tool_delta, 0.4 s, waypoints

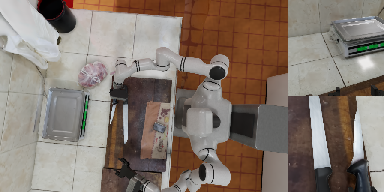R -177 1159 66, -21 91 -35, -98 -18 13, 33. L -145 1045 -342, -76 58 30, 36 0 93, 62. Camera 1230, 1 100 6, 100 -1 0

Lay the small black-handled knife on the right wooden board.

R499499509500501501467
